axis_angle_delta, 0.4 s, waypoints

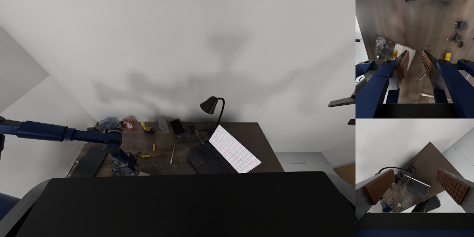R 253 -513 564, 54 12 -83, -54 -71 -45, 75. L 229 304 79, 0 0 -100, 100 10 0, 26. Base. Camera 21 2 861, 62 2 -78, -2 -100 -4

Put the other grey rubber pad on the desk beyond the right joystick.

right position: 0.0 0.0 0.0
left position: -6.6 -1.6 -0.4; rotation: 0.02 -0.01 1.00 24.2; gripper: 2.7
base: 0.0 0.0 0.0
